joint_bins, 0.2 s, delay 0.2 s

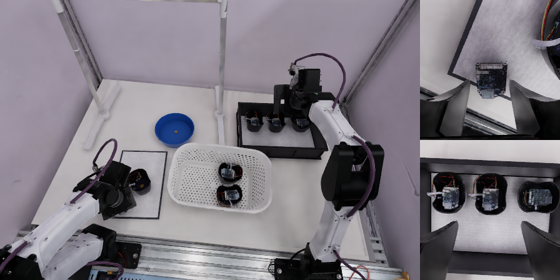R joints 6 114 97 -28 -1 0, 526 -243 165, 71 8 -70, 12 -99 0, 78. L joints -12 51 23 -47 -17 -41, 140 301 27, 30 21 -93, 53 -85 -2, 51. Camera -128 1 874, 56 3 -83, 9 -100 3

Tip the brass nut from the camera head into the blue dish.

128 128 128 128 128 128 226 144 184 179 111 154 139 255
